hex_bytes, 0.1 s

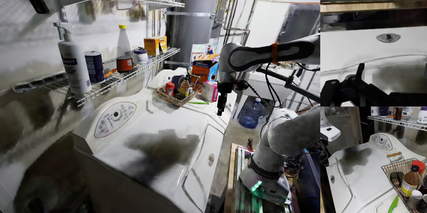R 339 441 677, -1 95 -30, -49 -27 -83, 84. Camera 619, 3 52 85, 100 -5 0

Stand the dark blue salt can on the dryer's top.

6DD8B279185B7A4773000
